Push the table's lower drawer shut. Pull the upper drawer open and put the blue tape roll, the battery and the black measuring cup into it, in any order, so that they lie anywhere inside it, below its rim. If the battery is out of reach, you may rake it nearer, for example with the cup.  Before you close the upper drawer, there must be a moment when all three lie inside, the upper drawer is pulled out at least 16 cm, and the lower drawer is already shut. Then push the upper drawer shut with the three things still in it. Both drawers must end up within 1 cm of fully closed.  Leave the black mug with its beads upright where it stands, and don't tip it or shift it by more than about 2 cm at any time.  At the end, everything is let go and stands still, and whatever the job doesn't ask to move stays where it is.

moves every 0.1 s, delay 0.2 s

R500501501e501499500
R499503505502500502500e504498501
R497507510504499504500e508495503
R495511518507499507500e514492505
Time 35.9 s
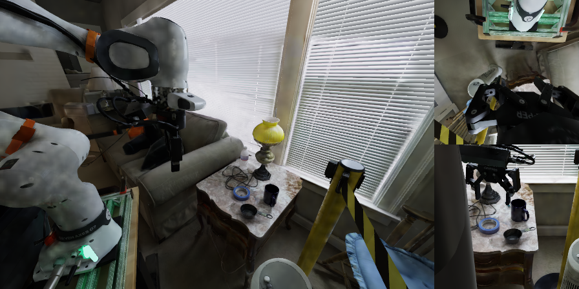C527 R467568351492599492460504591089e359481322

R494515525510498510500e521488508
R494518531513497512500e528485510
R495520536515497514500e535483513
R496521541518498515500e541482515
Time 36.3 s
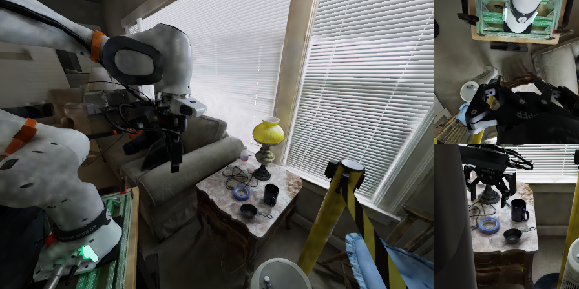C527 R465571356485599498459496591089e363479323

R499522545520499516500e548481517
R502522549522500516500e554481519
R505522551524502516500e560483521
R509523552525504516500e565485523
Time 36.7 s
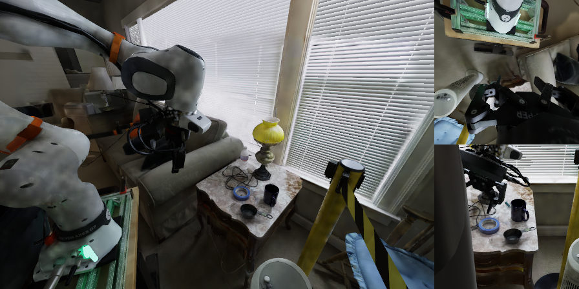C527 R461578369470594515460474588089e372475326

R513523552526506516500e569488524
R518524552527508515500e573492524
R523526551527511513500e577497525
R529529549526514512500e579502525
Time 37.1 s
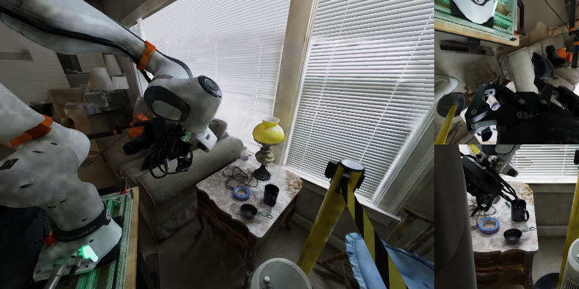C527 R460584385456581539471446579089e388471331

R534533545525516510500e580507524
R539537541523519509500e581513524
R543542536521521507500e581519523
R547548530519523506500e579525522
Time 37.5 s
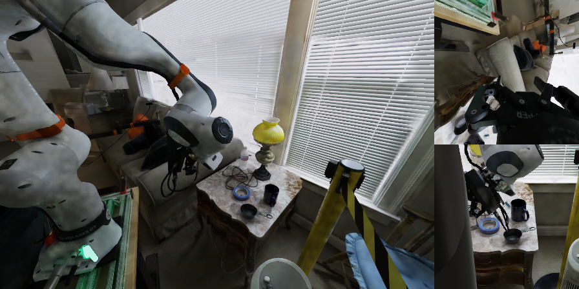C527 R465592401455561565490424564089e408471338

R549554523516525504500e577530521
R550560515512526502500e574535519
R549566507509527501500e570539517
R547571499506528500500e566543516
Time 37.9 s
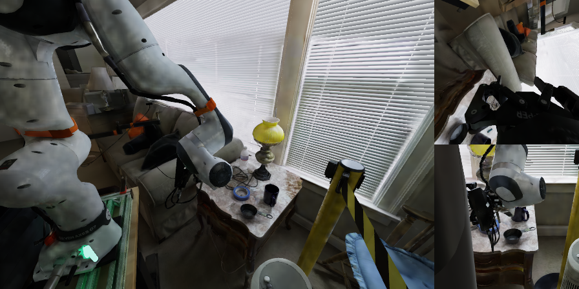C527 R476605411469543585509413548089e429477344

R544575492503528500500e562546514
R539578484499527499500e557548512
R534580478496526499500e552549510
R529579473494524498500e546549508
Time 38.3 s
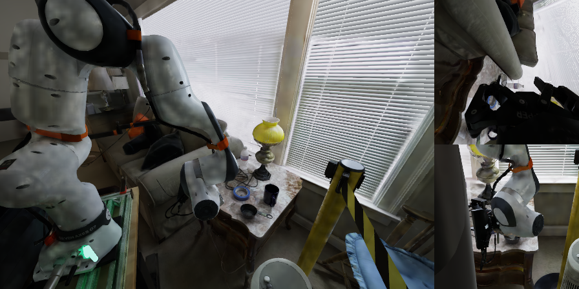C527 R487624412495537593524410537088e447488349

R523577469492523498500e541549507
R517575466491521498500e536547505
R512570465490519499500e531545504
R508565465490517499500e527542503
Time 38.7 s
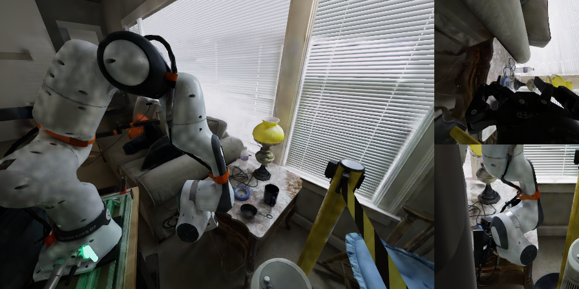C527 R494646404518542589532412535088e460501352

R505558466490514499500e522537502
R503550469490512499500e518532501
R502541473491510499500e514526500
R502531478492508499500e510520499
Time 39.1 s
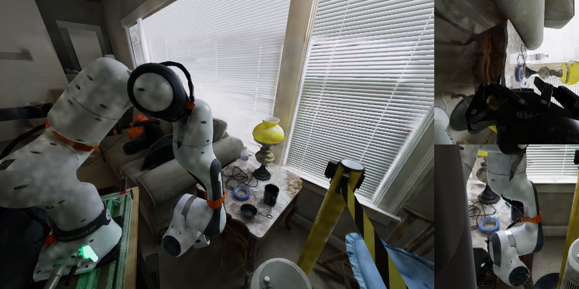C527 R495665395533550580539415536088e467513354

R502522483494505499500e506513498
R504513488496503499500e504507497
R505507492497502499500
R505503493497502499500
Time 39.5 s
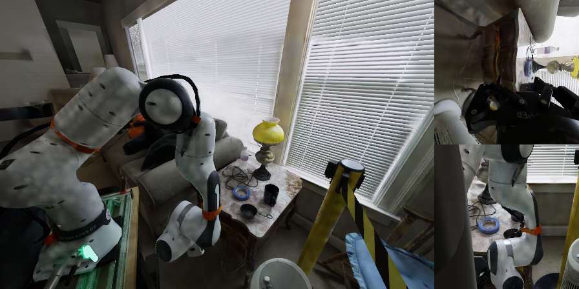C527 R494674390538554575542417538088e470519354

R505502494497502499500
R504502494
R503502494
R502501496
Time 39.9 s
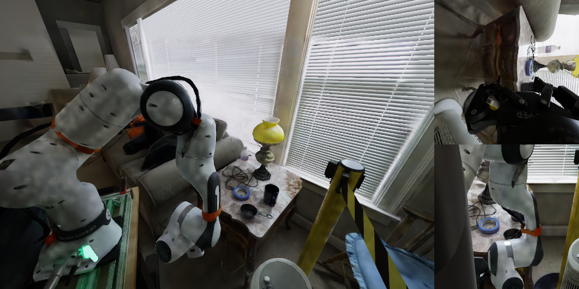C527 R494675389539554574542418538088e471520354

R502500498
hold
hold
hold
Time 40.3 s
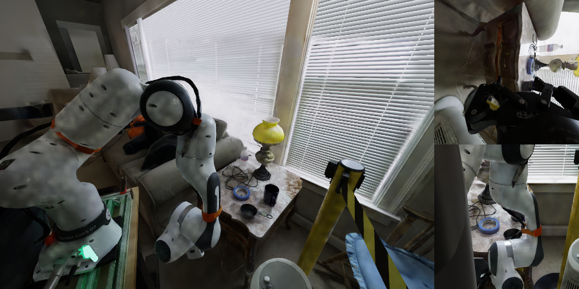C527 R495675388540556573542418540088e471520354

hold
hold
hold
hold
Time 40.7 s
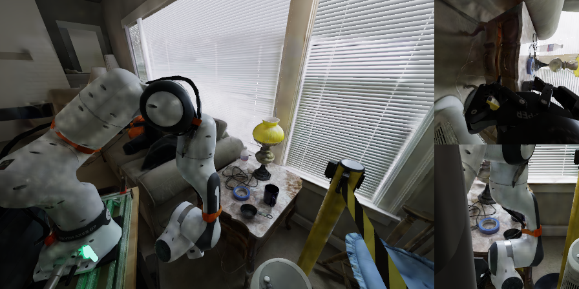C527 R495675388540556573542418540088e471520354

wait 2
R498511502501500500490
R496523505501500499490
R494538508502500499474
R492551510502499499482
R491558511503499498484
R493548509503500498493
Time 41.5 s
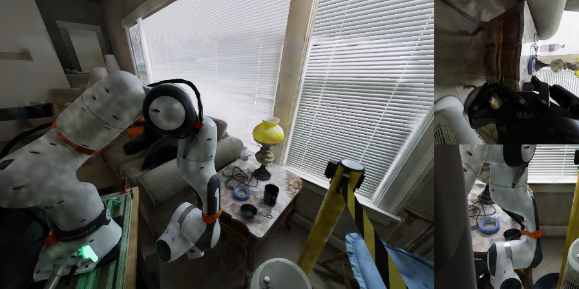C527 R494679389540556572541418540072e472524354

R494548508504500498482
R494549509504500498481
R494552510504500497481
R495544508503500497488
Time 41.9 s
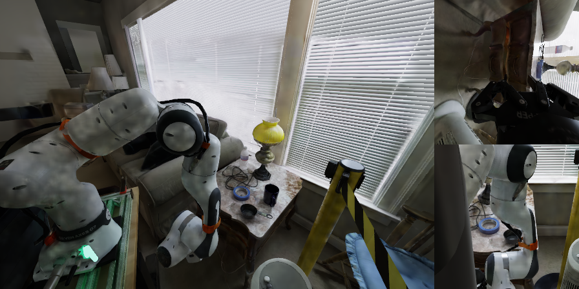C527 R492691392540555573541418540057e475536355

R493547508503500497478
R492549508504501497482
R492553509504500497481
R492546508504500497487
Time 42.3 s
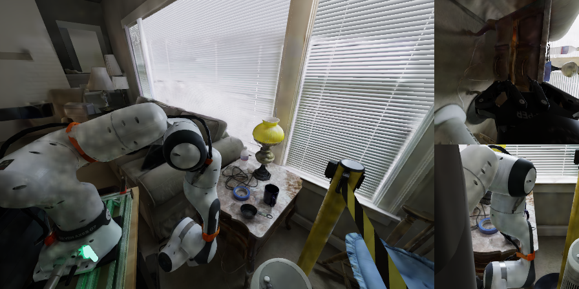C527 R491702395541554574540417539039e477549356

R492548509504500497480
R494549511503500497483
R495551514503500497486
R503546521503499497490
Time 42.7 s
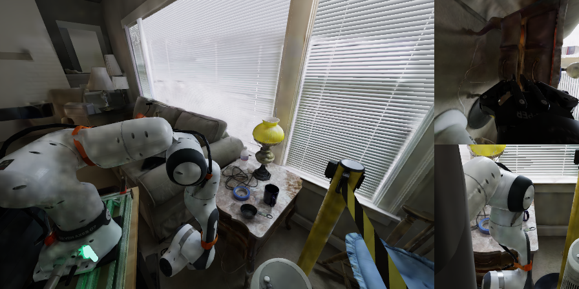C527 R490714397542552574539416537015e476561356

R510541527503499498495
R508532522
R512523524
R514517525
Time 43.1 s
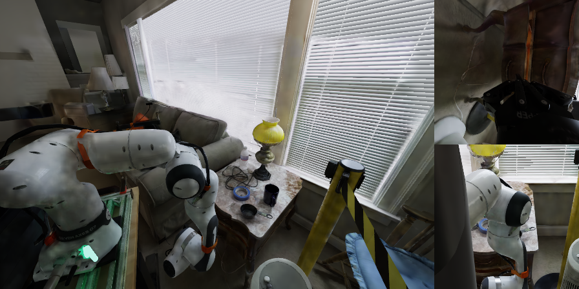C527 R494723403545548575537413534000e474571357

R516513525
R515512524500498503500
R509512520500498503500
R507511518
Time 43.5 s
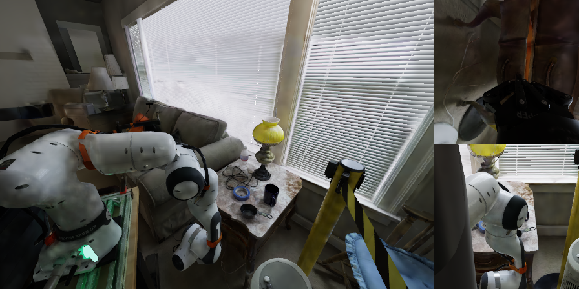C527 R501725410545548575535413534000e473574359

R505511516
R503511515
R500511512
R500511511
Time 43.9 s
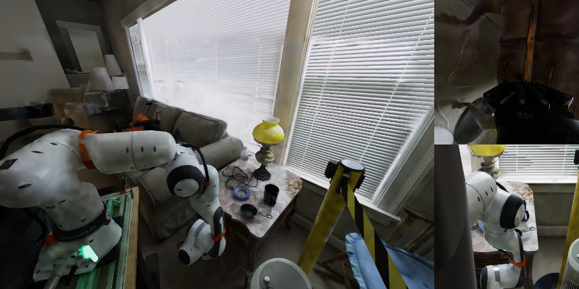C527 R506725414545549575536413535000e472574361

R499511511
R500511511
R499511510
R499511511e490513515
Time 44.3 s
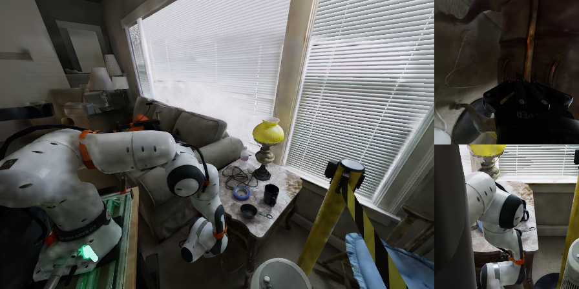C527 R508725416545549575536414535000e472574362

R500510512e490513515
R499510512
R499510512
R499509512
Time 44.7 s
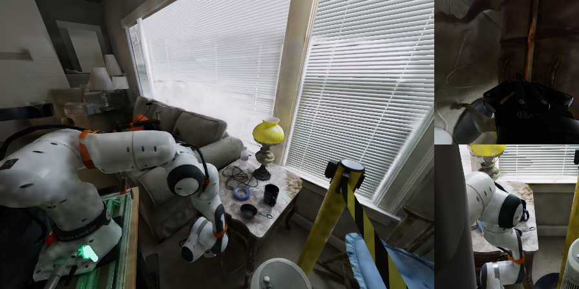C527 R508725416545550574537414536000e472574363

R499509512502498500500
R499509512502498500500
R499509512502498500500
R499509512502498500500
R499509512502498500500
R490507504502498500500
R482505496502498500500
R469494483502498501514
R457483471502498501508
R460462471500498502515
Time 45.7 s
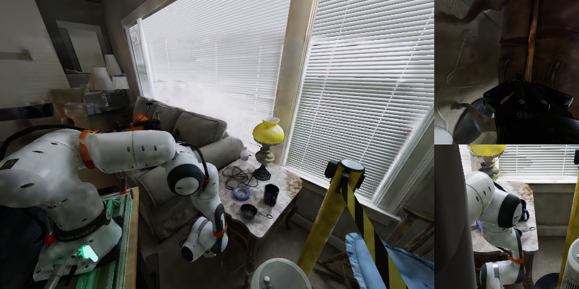C527 R508726416545550574537414536002e472574363

R470441475499498502506
R484432486499498502514
R493430495499498502507
R497449504499498502506
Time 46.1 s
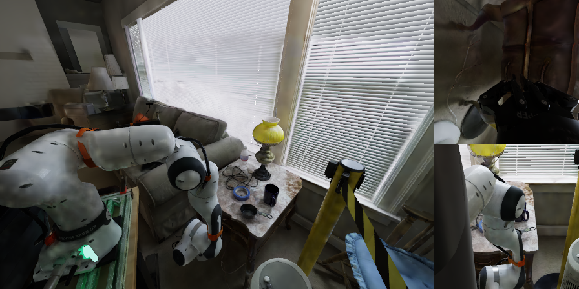C527 R500719410544551574539415536019e473566362

R498471509499498502500
R498491513499498503500
R498504514500498503500
R496509510500499503500
